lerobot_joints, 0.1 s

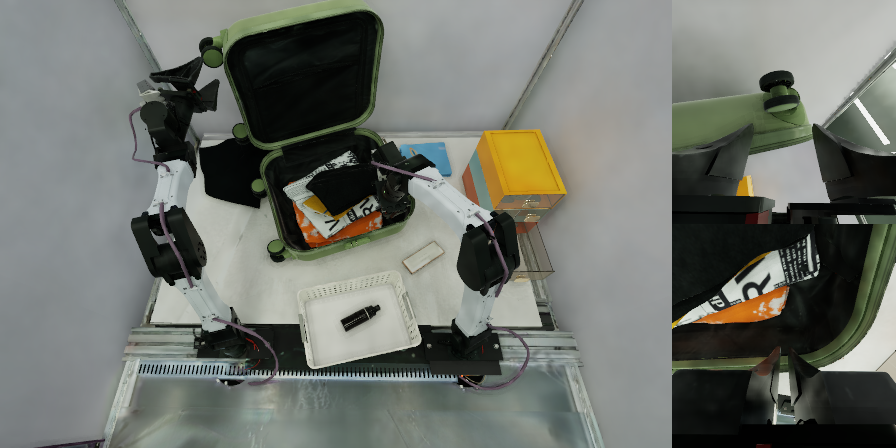R joints 28 107 93 -57 4 12, 348 -119 127, 31 10 -94, 29 -96 0, 8. L joints 15 109 93 34 24 -99, 566 350 434, 94 -17 29, -29 7 96, 78. Camera -161 2 956, 49 3 -87, 1 -100 -3
{"right_j1.pos": 27.9, "right_j2.pos": 106.8, "right_j3.pos": 92.9, "right_j4.pos": -57.1, "right_j5.pos": 4.4, "right_j6.pos": 11.8, "right_grip.pos": 10, "left_j1.pos": 14.8, "left_j2.pos": 108.8, "left_j3.pos": 93.2, "left_j4.pos": 34.5, "left_j5.pos": 24.2, "left_j6.pos": -98.5, "left_grip.pos": 93}

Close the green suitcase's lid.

{"right_j1.pos": 26.1, "right_j2.pos": 98.9, "right_j3.pos": 90.9, "right_j4.pos": -58.7, "right_j5.pos": 11.4, "right_j6.pos": 23.7, "right_grip.pos": 26, "left_j1.pos": 14.8, "left_j2.pos": 108.8, "left_j3.pos": 93.2, "left_j4.pos": 34.5, "left_j5.pos": 24.2, "left_j6.pos": -98.5, "left_grip.pos": 94}
